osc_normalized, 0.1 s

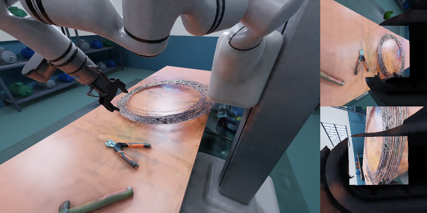R 55 -233 73, 53 76 -37, -27 -26 -93, 15. L 324 330 260, 0 -62 -78, 1 -78 62, 62. Camera 29 631 472, 37 -77 -52, -90 -43 0

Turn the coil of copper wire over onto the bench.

[-0.012, 0.033, -0.053, -0.042, 0.006, -0.003, 1.00, 0.000, 0.000, 0.000, 0.000, 0.000, 0.000, -1.00]
